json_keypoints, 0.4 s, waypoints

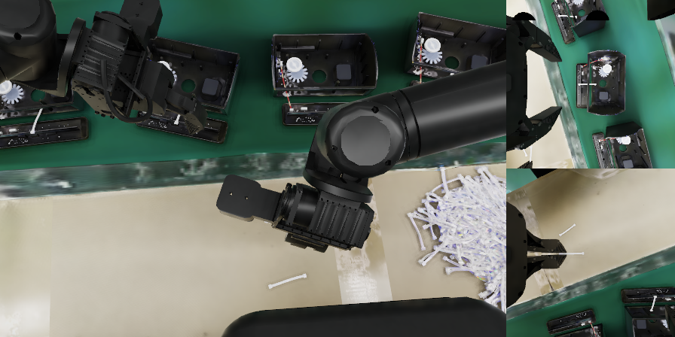R 222 -44 70, 0 -1 -100, 93 -36 0, 4. L 419 178 100, -1 0 -100, -29 -96 0, 108. Camera 149 43 778, 25 -2 -97, -8 -100 0
{"right": {"points": [221.9, -43.3, 189.9, 210.9, -39.7, 69.9, 233.0, -48.3, 69.9]}, "left": {"points": [419.3, 178.6, 219.8, 400.1, 117.1, 100.1, 437.3, 239.4, 99.6]}}

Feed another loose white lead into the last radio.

{"right": {"points": [264.9, -64.3, 200.4, 257.6, -59.1, 80.3, 273.5, -71.3, 80.5]}, "left": {"points": [419.6, 178.6, 219.8, 400.1, 117.2, 100.1, 437.6, 239.4, 99.5]}}
